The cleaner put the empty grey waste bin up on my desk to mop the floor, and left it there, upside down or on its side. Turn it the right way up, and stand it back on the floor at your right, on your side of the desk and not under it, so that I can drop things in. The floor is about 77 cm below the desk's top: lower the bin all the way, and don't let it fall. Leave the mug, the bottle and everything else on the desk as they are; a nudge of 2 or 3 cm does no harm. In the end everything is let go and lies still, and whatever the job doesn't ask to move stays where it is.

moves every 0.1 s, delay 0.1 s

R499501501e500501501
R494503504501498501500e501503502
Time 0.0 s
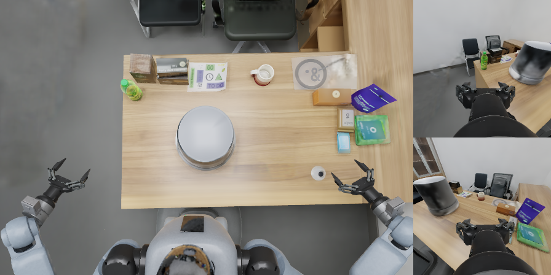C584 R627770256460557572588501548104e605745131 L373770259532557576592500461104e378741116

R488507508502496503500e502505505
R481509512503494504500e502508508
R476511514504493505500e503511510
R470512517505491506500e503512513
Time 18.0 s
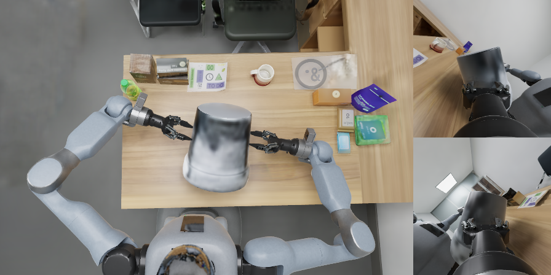C584 R537775282402492517506575566080e621743187 L485774287593521470494427432080e370719241

R495496498498499501500 L506496497497501499500
R495494498495499501500 L506494497494501500500
R495491495492499501500 L507492495491502500500
R496490494490499501500 L508492493490502499500
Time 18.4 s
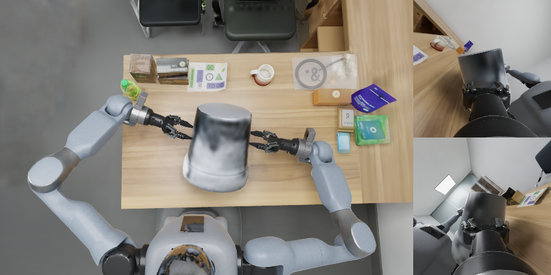C584 R537774282402493518506578562080e622742187 L485773287593520469495423436080e371718242

R496494493493498501500 L508495492493501499500
R496497493497498501500 L507497491496501499500e505491504
R497498493497498501500 L507498490496501499500e505489504
R498498493497498501500e502492502 L508498489497501500500
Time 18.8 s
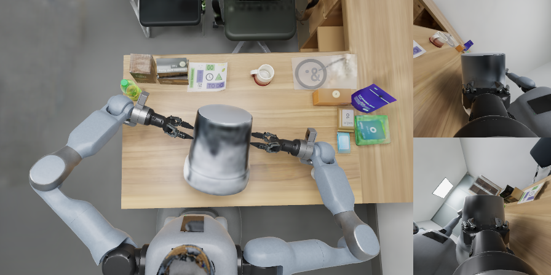C584 R538773281402495518506584555081e623739186 L486772286593517468495418443081e372716243

R498498493497498501500e502492503 L508498489497501499500
R498498493498498501500 L507499489496501499500
R497498494498498501500 L507499490496501499500
R496498496 L506498492e504493503
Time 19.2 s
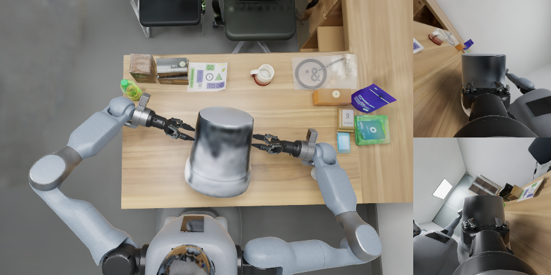C584 R539773280402495518505586551081e623736186 L488772284593516468496416446081e373715244

R496498497 L505498494e504492504
R496498497 L505498494
R496498497 L505498494
R496498497 L505498494
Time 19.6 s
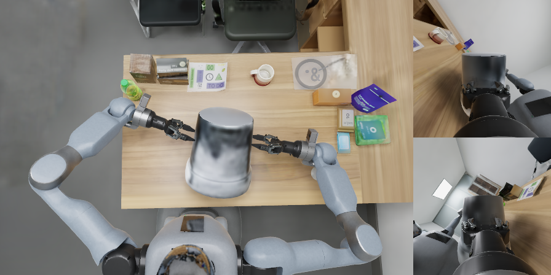C584 R539773280402495517505586551081e623736186 L488772284593516468496415447081e374714244

R496498497 L505498495
R496498497 L505498495
R496498497 L505498494
R496498497 L505498495
R496498497 L505498495
R496498497 L505498494
R496498497 L505498495
R496498497 L505498495
R500499498499500502500 L509499496499501499500
R504501499497500502500 L514500497497501499500
R507503500496501503500 L517502498496501499500
R508503500496502503500 L518503498496501499500
R506503499497501502500 L516503498496501499500e515496512
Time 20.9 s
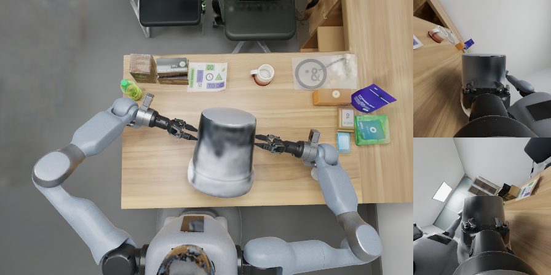C584 R542774281402494520504588547081e623736186 L491773285594514468496413450081e376714246

R506504499497501502500 L517504498496501500500e516495513
R507506499496501502500 L517505498496501500500
R507507499496501502500 L518506499496501500500
R505506499497501502500 L515506497497501500500
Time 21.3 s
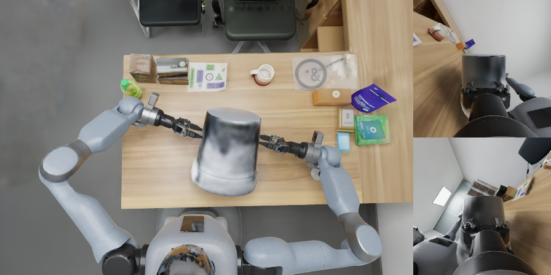C584 R547776281403493523504590543081e623735186 L496775286594512468496411455081e381714250

R505507499497502502500e501496502 L515506497497501500500
R506509499496502502500e501495502 L516508498496501499500e516501511
R507509499496502501500 L517509498496501499500e519501512
R505508499497502502500 L515509496497501500500
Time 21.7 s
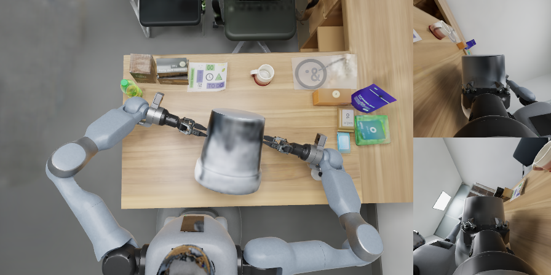C584 R551778282404492528503592538082e624734186 L500777288594509468495409459082e385716254

R504510498497502502500 L515509497497500500500
R505512498497503502500 L515511497497500500500
R505513499497503502500 L515512497497501500500
R503511498498502501500 L514511498e516503509
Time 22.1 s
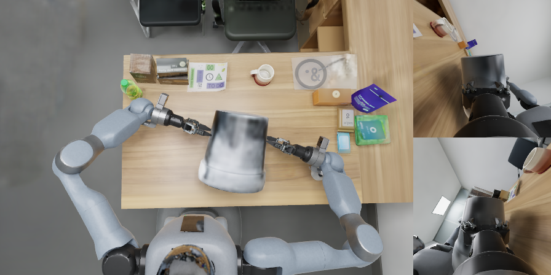C584 R555782283406491533503594534082e624734185 L505781288595508468495407463082e389718256

R502511498498502501500 L513511499498500500500e516503508
R502513498497502502500 L512512498497500500500
R502514498497502502500 L512514497
R501513498498502502500 L511513496498501500500
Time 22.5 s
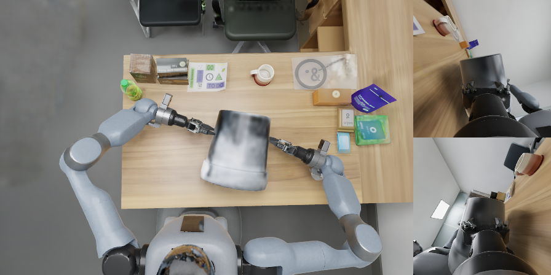C584 R558786283408490538503595531081e623735185 L508784290595507469496406466082e394720259

R500500500500500500500 L500500500500500500500
R500500500500500500500 L500500500
R495495500 L497494502
R497498499 L499497500
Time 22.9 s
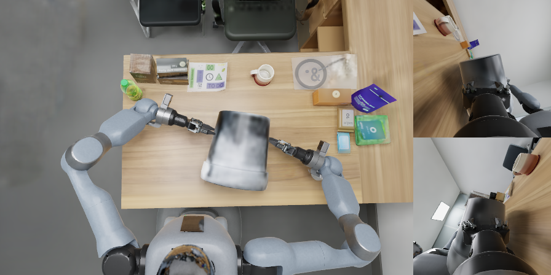C584 R559787283409490539502595530080e623736185 L508785290595507469496406466080e394721259

R497498498 L499498499
R499499499
hold
R501503500499501501500 L503504499499499500500
R503507500499502501500 L506508500498499500500
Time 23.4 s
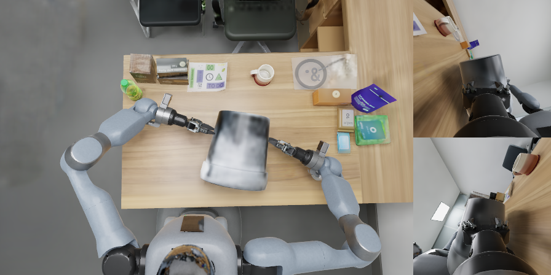C584 R558787283409489540502595530080e623736185 L508785290595507470496406466080e394721259

R502506500 L505506499
R502506500499502501500 L506506499
R503507500499503501500 L506507500499500499500
R502508500 L506508499
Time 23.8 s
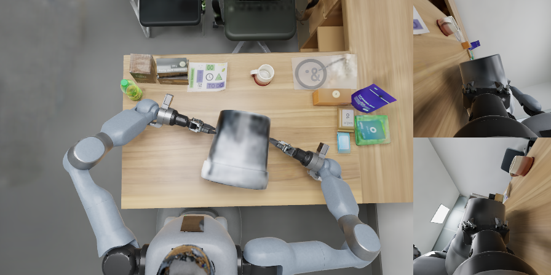C584 R560789283410489543502596528080e623736185 L509787291595506471496405468080e396722259

R501508500499501500500 L505508499499500500500e511501505
R501508499499502501500 L505507499e512499505
R501508499 L505508498499501501500
R500507499 L504507498
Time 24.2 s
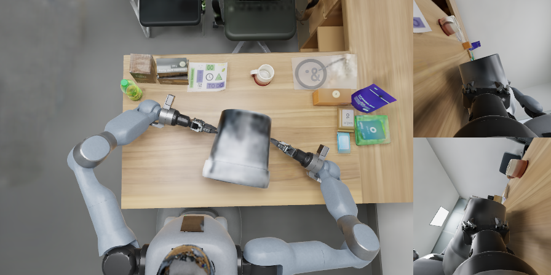C584 R561792284412489546502596527080e623737184 L511790292596505471496405469080e399723261

R500506499500501500500 L503507498
R500506498 L503507498
R500506498499501500500 L503507498499500500500
R500506499 L503507498
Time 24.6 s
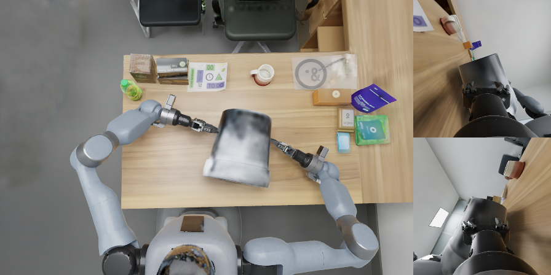C584 R562794284413488548502596527080e623738184 L511792292596505471496405470080e400725261

R500506499499501501500 L504506498
R500505500 L504506499e509501503
R500505499500501500500 L504506499e509501503
R500505499500501500500 L504506498499500500500
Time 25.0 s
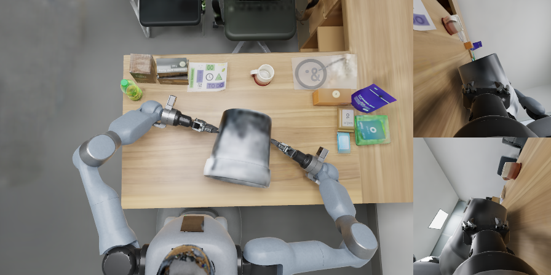C584 R563796284414488549502597526080e622739184 L512794292596505472496405470080e402726262

R500505499500501501500 L504506499
R500505499500501501500 L504506498
R500505499499501501500 L504505498
R500504500499501500500 L504506498
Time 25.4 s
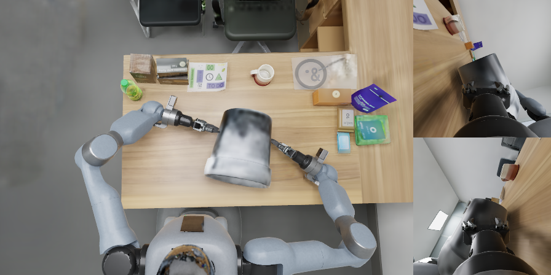C584 R564797284415488551502597526080e622740184 L513795293596504473496404471080e403727262

R499503500 L503505498
R498502499 L503503497
R498502499 L502503497
R498502499 L502503497
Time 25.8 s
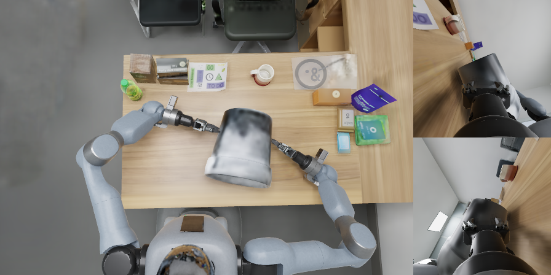C584 R564798284416488552502597525080e622740184 L513796293596504473496404471080e403728262

R498502499 L502503497
R498502499 L502503497
R498502499 L502503497
R498502499 L502503497
R498502498 L502503497
R498502499 L502503497
R498502499 L502503497
R498502499 L502503497
R498502499 L502503497
R501501498500500499523 L497502498500500501524
R503500498499500499523 L493501498500499501524
R507500498498500498517 L488501501500499501517
R510500499498500497505 L487502503500498501505
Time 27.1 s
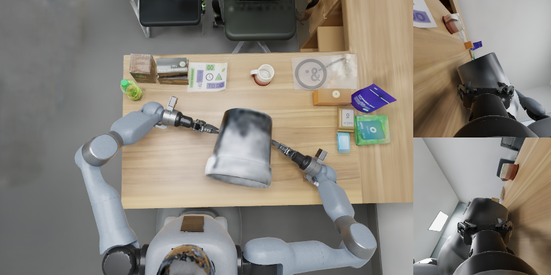C584 R564797283415488552501597525101e622740184 L513795292596503473495404472101e402727262

R509500500 L488503502
R508501500 L488503502
R508501500 L490503502
R508500500499500498500 L490503502501499502500
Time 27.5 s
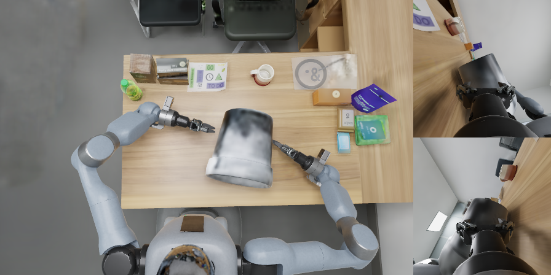C584 R565797283415490551502597524103e623738184 L509794293596503474495404472103e400726261

R508500500 L490504502
R508500500 L490504502
R507501500499500498500 L491504501
R508500500 L491503501500499502500
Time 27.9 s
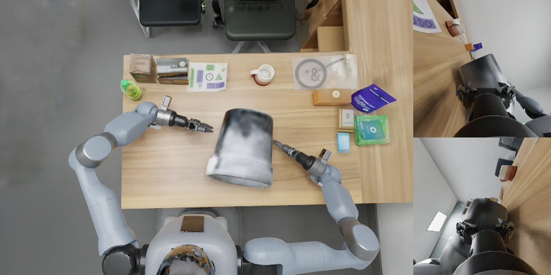C584 R566796283415491551503597523103e623737184 L507794293597504474496404471103e399725261

R508500501 L491503501
R507501500500501497500 L492503501
R507500500 L492504501500499501500
R507500500 L491504501
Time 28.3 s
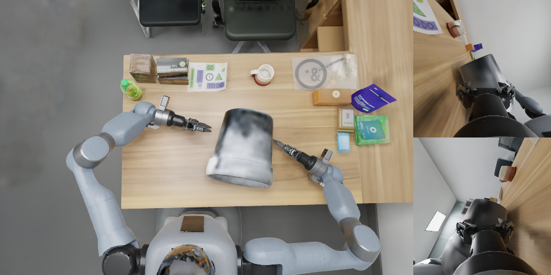C584 R568796283414492551505597522103e623736183 L505793293597504475497404471103e397724260

R507501500499500499500 L491504501500499502500
R507500500 L491504502
R508500501 L491503502
R507500501499500498500 L491504501500499501500
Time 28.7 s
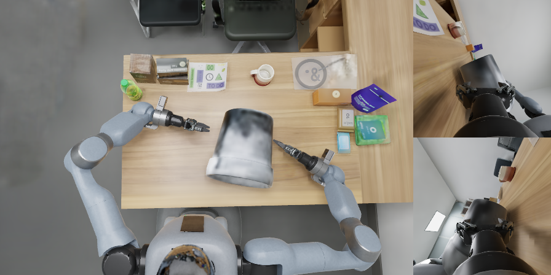C584 R568796283414493551504598521103e623735183 L503793294597505476498404471103e396724259

R506500501 L493504501
R506501501 L495504500
R504501500 L496504500
R504501500 L496504501
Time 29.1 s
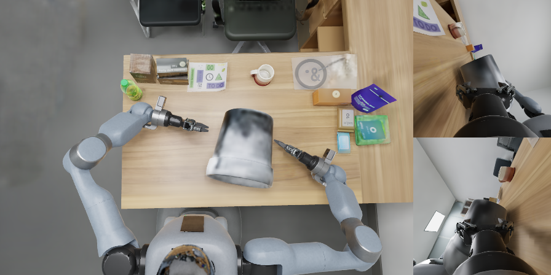C584 R569796283414494551505598521103e624734183 L502793294597505476497404471103e395723259

R504501501 L496504502
R503501501 L496504502
R503501500 L497504501
L498503500
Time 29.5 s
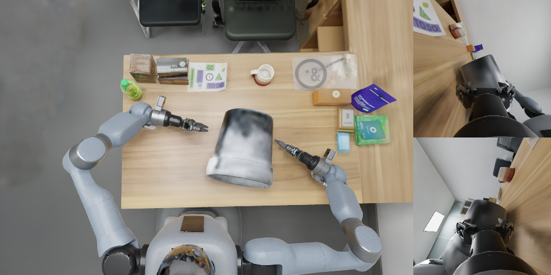C584 R570796283414494551506598521103e624734183 L502793294597505477498404471103e395723259

L499502500
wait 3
R503489489499497493500
R507478478497494486500
R508471474496493483500
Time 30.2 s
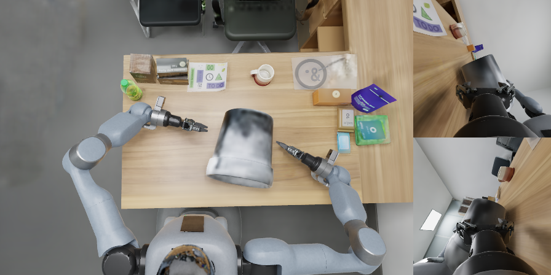C584 R572793280413502549513597519103e624727182 L502794294597506477499404471103e395723259

R503473472496492484500
R502474471496492484500
R503475472496493483500
R503475471497494483500
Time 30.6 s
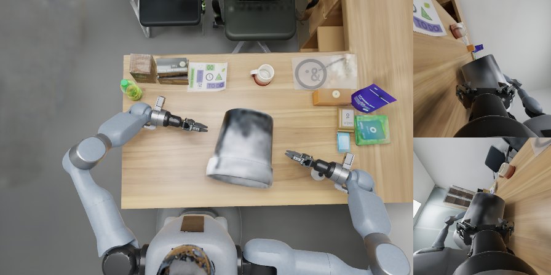C584 R576782268412527539535592516103e623699177 L502794294597506477499404471103e395724259

R503475470498494483500
R503477469498494482500e469434494
R503477469499495482500e462434495
R501481467499496483500
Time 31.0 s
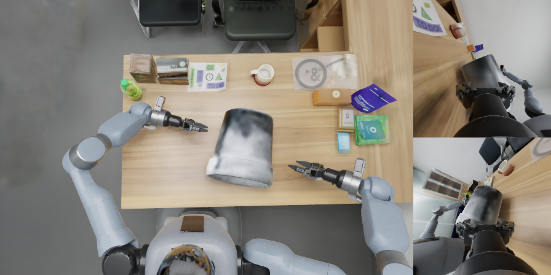C584 R579772256420551531557580518103e612673172 L502794294597506477499404471103e395724259

R500485466500497484500
R499490478501499490500
R497493477503501491500e468473483
R497494469506501487500e457470473
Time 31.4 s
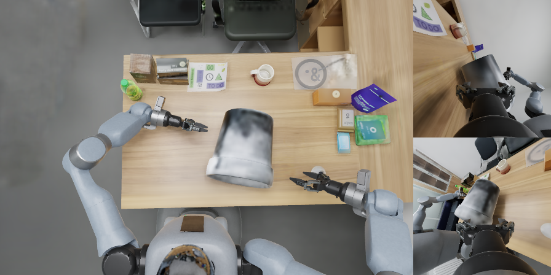C584 R580766245431566529572566520103e597656165 L502794294597506477499404471103e395724259

R497494475504501490500
R492502477507504494500
R492508474513507493500
R486513474515508496500
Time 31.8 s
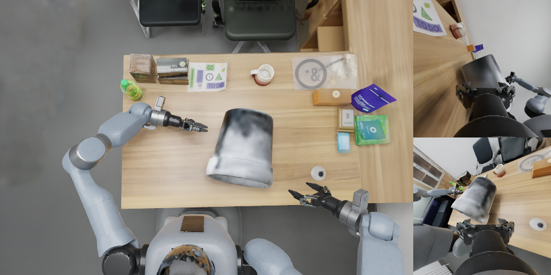C584 R580766234444572540582552523103e584648154 L502794294597506477499404471103e395724259

R484517480516509500500
R484519484516510501491
R485519486516511500491
R484519488515511499487
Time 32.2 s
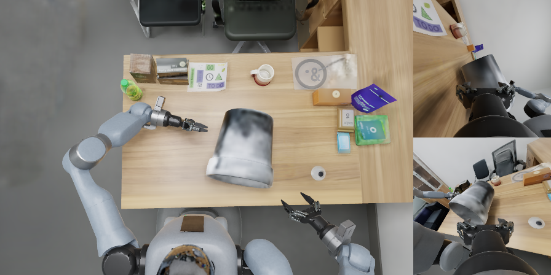C584 R576773226453562563587543523098e578653139 L502794294597506477499404471103e395724259

R484520490515511499492
R483520493515512499490
R483521494514513499493
R482520497513513498489e497548454
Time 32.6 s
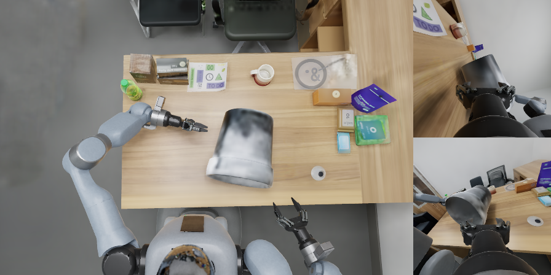C584 R571782221468548581593534517085e580663127 L502794294597506477499404471103e395724259

R483521499513514497492e483559444
R487516504513514497489
R489514504509512498493
R492512503507510498500e454547460
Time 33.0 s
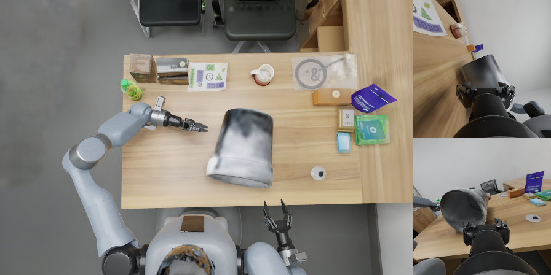C584 R564791220485535592596526505073e575684109 L502794294597506477499404471103e395724259

R496506502504506499500e455533470
R498505503503506499494
R495506503503505498494
R496506503503505499495
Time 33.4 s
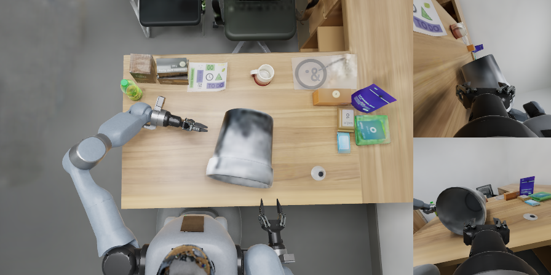C584 R562794221495530595597523498068e561697099 L502794294597506477499404471103e395724259

R498505502503504499500
R498504502503504499500e486515494
R498504501502504499500
R498504501502504499500
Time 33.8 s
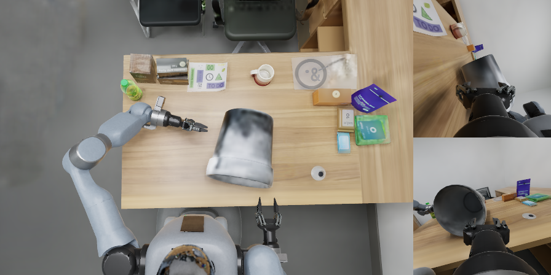C584 R560796222501527596597521493064e555704096 L502794294597506477499404471103e395724259

R498504502502504499500
R499502502e504506500
Re511501502
hold
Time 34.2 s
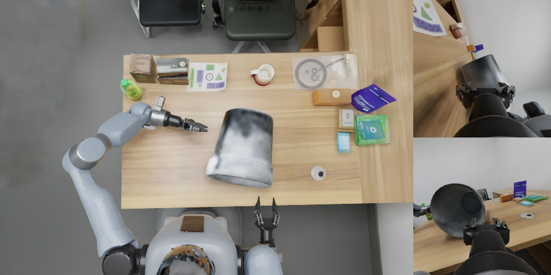C584 R560798222505525597597520489064e552707095 L502794294597506477499404471103e395724259

hold
hold
R503502514
R505503529500499499500
R504499531
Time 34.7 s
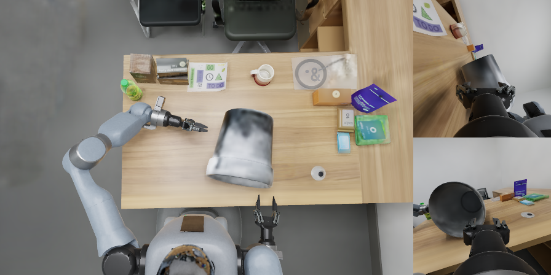C584 R561799225505526596597520489064e555710095 L502794294597506477499404471103e395724259

R504498529e523524505
R506501530e527527507
R503500526
R503499520
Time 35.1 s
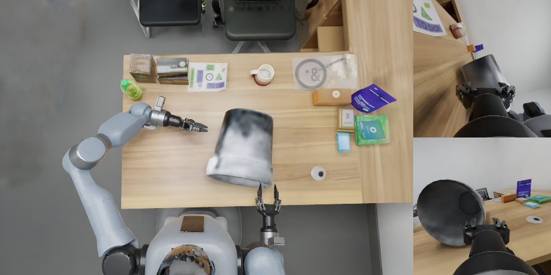C584 R563800237504526597598519490064e563721096 L502794294597506477499404471103e395724259

R502499515
R501499512
R501499507501500501460e510504504
R501499503500500501460e509500503
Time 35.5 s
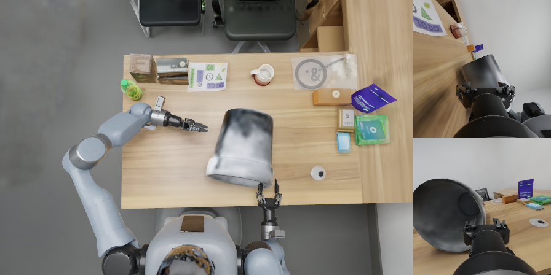C584 R564800242504525597598520491059e565727098 L502794294597506477499404471103e395724259

R500500500500500500460
R500500500500500500466
R500499500500500500478
R501500500500500500485
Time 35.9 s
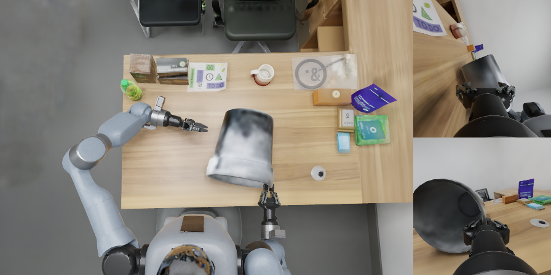C584 R564800243504525597598520491016e567726098 L502794294597506477499404471103e395724259

R501500500500500500485
R500500500500500500485
R505495495498500501490
R509491490496500501490
R513486485494500500490
R515483482494500501490
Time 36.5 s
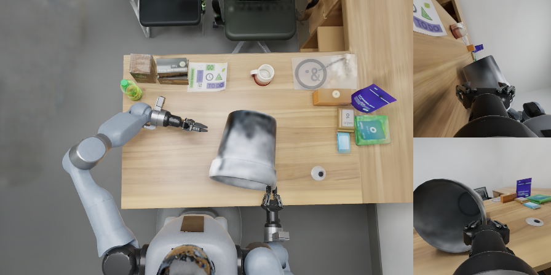C584 R567799239505529595597521489016e568718098 L502794294597506477499404471103e395724259

R518482479494499501490
R518481478494499501490
R514485484495499500490
R514486483495499500490
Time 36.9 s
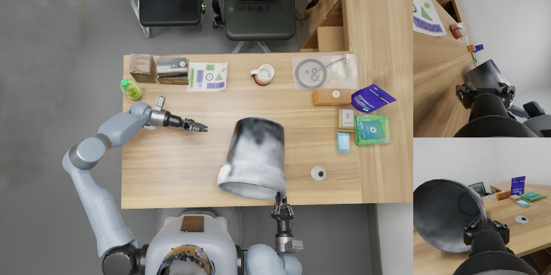C584 R575793230504539592597521487016e567696101 L502794294597506477499404471103e395724259

R518485478495499501490
R517488480496500500490
R520482486492498499490
R526474490488495499490
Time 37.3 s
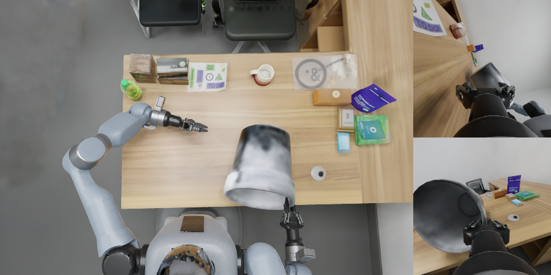C584 R582788223503546589596522486016e564679107 L502794294597506477499404471103e395724259

R522469503485492497490e495435546
R517469515484491497490e496442549
R509473525483489497490
R507474529484489496490
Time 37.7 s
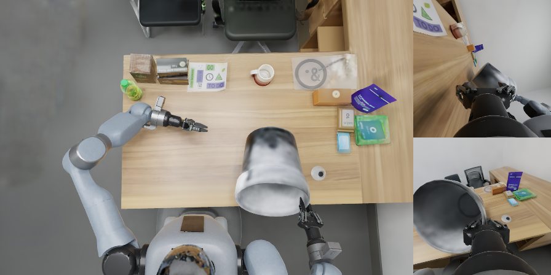C584 R592776225496565576598517490016e561656124 L502794294597506477499404471103e395724259

R505478530485490496490
R504481531487491497490
R503487524491493498490
R503488525490493498490
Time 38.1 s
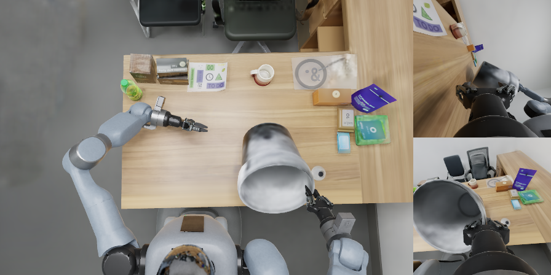C584 R594768237491579560599513499016e563646138 L502794294597506477499404471103e395724259

R503486530488492497490
R503488525491493497490
R505487524490493498490
R506485529487490498490
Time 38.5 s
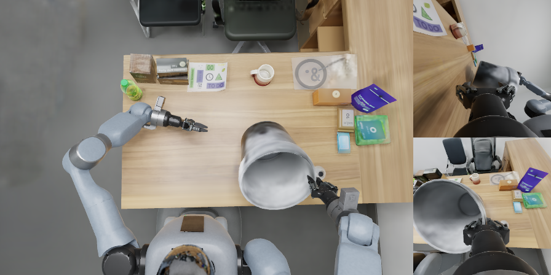C584 R594764246488588546599510507016e566641151 L502794294597506477499404471103e395724259

R507488522493493497490
R510488519493494497490
R509487518488491497490
R513483521488488496490e489489558
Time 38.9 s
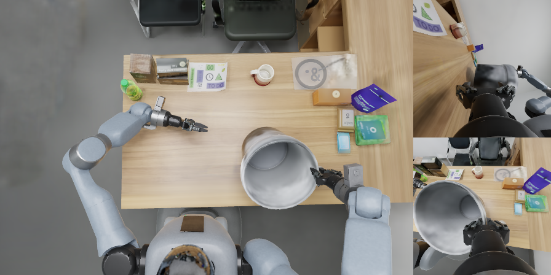C584 R596760253486595529598509517017e569638166 L502794294597506477499404471103e395724259

R515482517488487496490e483491559
R519483509488487495490
R519483505489488496490
R511488504494493498490e493500523
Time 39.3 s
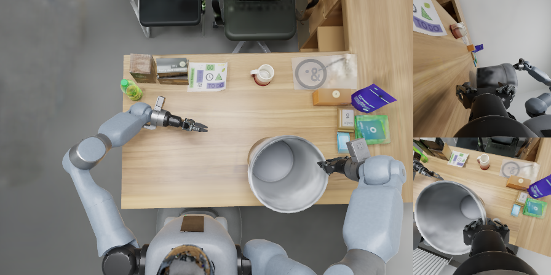C584 R602754257487599508594509534017e565635185 L502794294597506477499404471103e395724259

R504494505e493499511
R501497501
hold
hold
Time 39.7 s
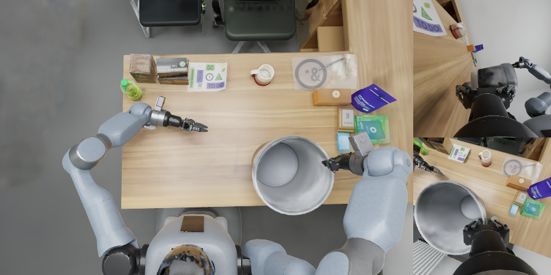C584 R604752258488599505593509537017e564635191 L502794294597506477499404471103e395724259

hold
hold
hold
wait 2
R503496488498492500490
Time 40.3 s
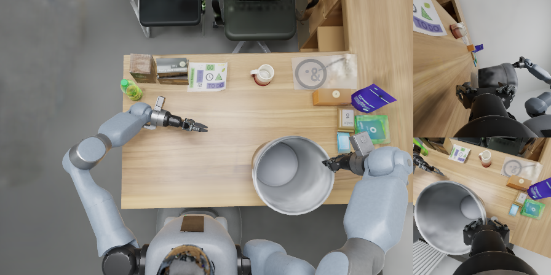C584 R604752258488599505592509537017e564635190 L502794294597506477499404471103e395724259

R507492475496484499490
R510494471496483499490
R509498472496483500490
R507502471495482500490
